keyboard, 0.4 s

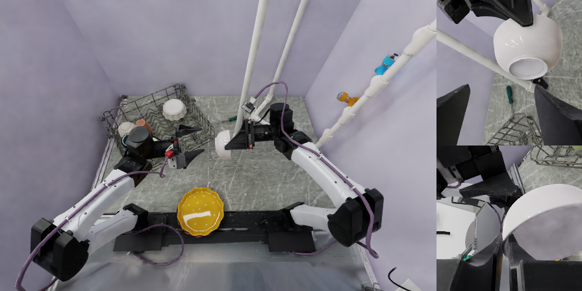R 46 559 339, -98 18 3, 16 79 59, 6. L -55 557 356, 98 2 19, 11 75 -65, 75. Camera 855, 2 86 52, 100 -2 0

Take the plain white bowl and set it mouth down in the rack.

R> f1 w1 x6 L> w1
